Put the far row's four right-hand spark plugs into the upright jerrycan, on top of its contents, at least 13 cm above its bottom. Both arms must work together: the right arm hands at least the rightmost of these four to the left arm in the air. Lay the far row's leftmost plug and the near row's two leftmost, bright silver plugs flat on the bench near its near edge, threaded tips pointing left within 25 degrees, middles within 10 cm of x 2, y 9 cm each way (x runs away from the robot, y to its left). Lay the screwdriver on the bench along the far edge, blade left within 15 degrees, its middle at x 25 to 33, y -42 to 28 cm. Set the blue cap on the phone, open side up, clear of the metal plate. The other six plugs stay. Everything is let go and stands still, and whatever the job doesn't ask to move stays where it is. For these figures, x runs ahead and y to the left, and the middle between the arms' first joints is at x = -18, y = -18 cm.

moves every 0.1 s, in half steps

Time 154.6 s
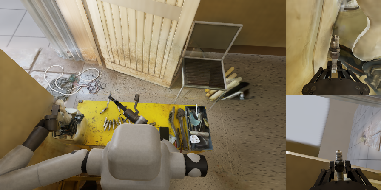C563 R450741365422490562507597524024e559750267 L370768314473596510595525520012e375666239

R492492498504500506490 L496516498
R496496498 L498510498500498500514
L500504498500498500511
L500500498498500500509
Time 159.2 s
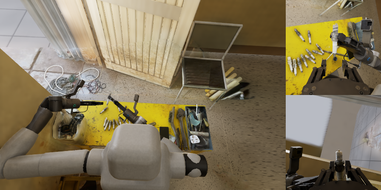C563 R449740364422488561505597526024e561749270 L440736351568566531573439468036e371674257

L512510505498502498500
L512508505
L514508505500500498500
L512508503
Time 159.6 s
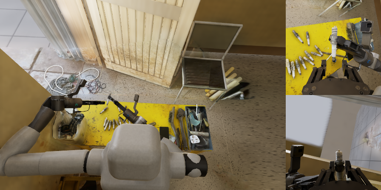C563 R449740364422488561505597526024e561749270 L442737353569565531572439468036e371675259

L506506498
L502504496
L502502496
L502502496
hold
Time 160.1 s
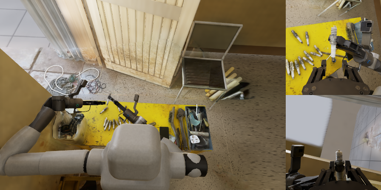C563 R449740364422488561505597526024e561749270 L443737352570565530572438468036e371675260

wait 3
L511512509
L519520517498502498500
L523520515
L511512511
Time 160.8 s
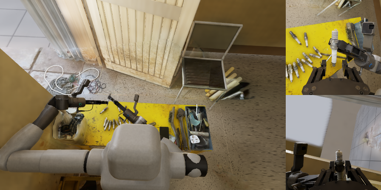C563 R449740364422488561505597526024e561749270 L446740354570565529571437468036e371677263

L512510507
L512512507
L514512505
L510512505
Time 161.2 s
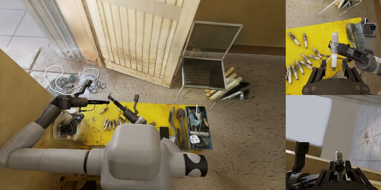C563 R449740364422488561505597526024e561749270 L448742356570565529571437468036e371678266

L510510505
L506508502
L506506502500500500482
L506506502500500500482
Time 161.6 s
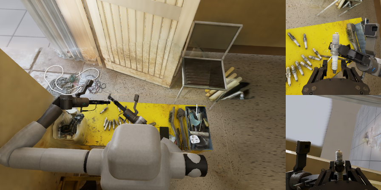C563 R449740364422488561505597526024e561749270 L449744356570565529571437468031e371679267

L506504502500500500470
L504502502500500500480
L502502502500500500489
L502502502500500500489
L500500500500500500489
L500500500
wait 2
R498500498500500500515
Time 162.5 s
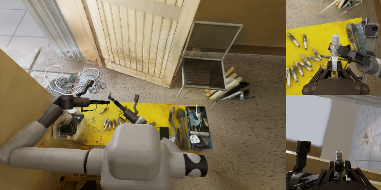C563 R449741364422488562505597526024e561749270 L450744357570565529571438468012e371679267

R500500498500500500515
R500500498500500500513
hold
R515504489e524498499 L479496517
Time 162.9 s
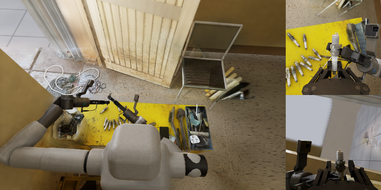C563 R450740364422488562505597526037e562749270 L450744357570565529571437468012e371679267

R529506478e539498490 L460494534
R536508472 L440492532501494508490
R536506470 L435494520501488516490
R538512472496498496500 L434496496501484524490
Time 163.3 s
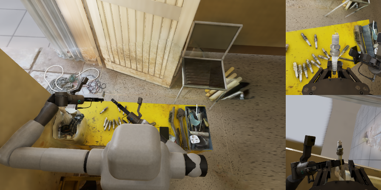C563 R456742358422488561506597525037e570748267 L438745361563570532577443473012e371678266

R540516476493496492500 L439498478500482530490
R537518486489492485500 L442498466500482532490
R530520494487490481500 L444498462500482532490
R528516500489490479505 L444496460498482530490
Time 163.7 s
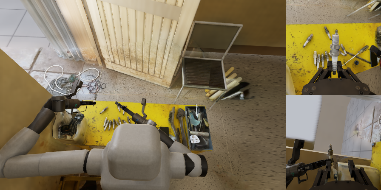C563 R462746355418502557515597518038e578746266 L425746354541583538591462485012e371674256

R526514502491490479505 L444496460496482530490
R524514503491492479500 L442494462496484528490
R524516503489492479500 L444494462494486528490
R524514503489490479500 L442494464494486526490
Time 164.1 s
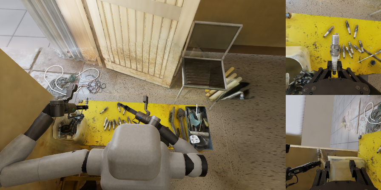C563 R467750355415520550528595511041e584744269 L413745346518590538598481498012e372670248

R526514506491492477500 L442494464493486524490e510472475
R526514506493492478500e511492519 L440492464491486521490e509470477
R524516503491492477500 L438492464491488521490
R526516506491492477500 L438492464491490519490
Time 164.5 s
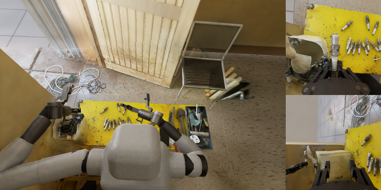C563 R471755355417537542543590507041e586742273 L401744339501594533600496508012e374665244

R526514504493492478500 L440492466491490519490
R528516504494494476500 L438492466491490517490
R528516504494494476500 L440494464489490517490
R528516504493492478500 L436494464489490515490
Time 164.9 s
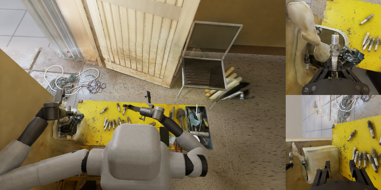C563 R476759354422553535557582504041e587740279 L389743332487596526598509515012e376662241

R528516504493492478500 L438494464489492515490
R530520504494494476500 L438498460489492515490e513466489
R530520502494494476500 L442502458487492513490e513464491
R532520500494494476500 L449514453487492511490
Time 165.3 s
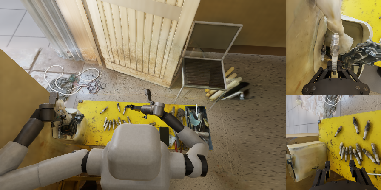C563 R482763354431567528570571503041e588737285 L378744324477596517596520519012e378657239

R532520500494496476500 L455522449487494509490
R532520498494496476500 L471540450490496505490
R532520496494494476500 L483552457492498503490
R534518498494494476500 L494564470
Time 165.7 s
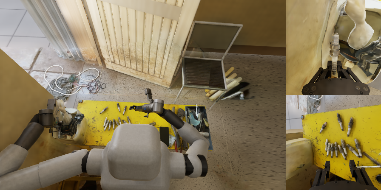C563 R489767353443579522582558502041e588734290 L372752316473596511595525520012e379655237

R534518498496496476500 L497564482
R520510499497498484500e516470533 L501544488
R516508497497498488500e520466533 L498536494
R526512500497498486500 L494536500
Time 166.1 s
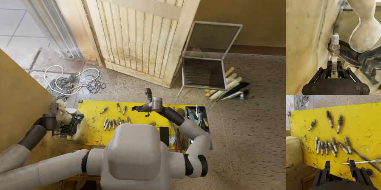C563 R493769352451585519587549503041e590730296 L371760314473596510595525520012e378657239

R524512497497498486500 L496538498
R518510499499498488500e512472525 L496530498
R516508499499498490500e516466527 L498524498
R520510501497500490500 L496518498
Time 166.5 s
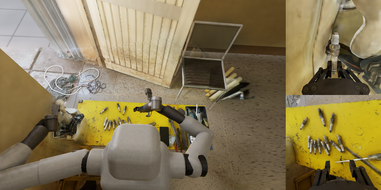C563 R496771351458589516591542503041e592726300 L371766314473596510595525520012e376659242

R518508499497500490500 L498514500
R516508499499500490500e511474519 L498514500
R512506499499500492500e513468523 L498514500
R518506499499500492500 L496514500
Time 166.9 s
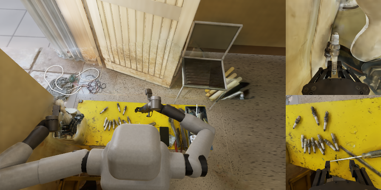C563 R499773351464592514593536503041e594721303 L370769314473596510595525520012e376660243

R512504501 L498506500498500500514
R506502502 L500500498498500500511
Re509476515 L500498500500500500509
Re511470517
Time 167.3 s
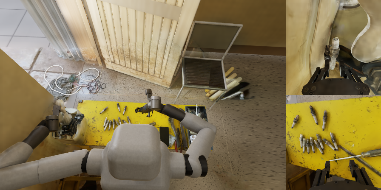C563 R500773351465593514594535502041e594719305 L370770314473596509595525520022e375660244

R506500504
hold
hold
hold
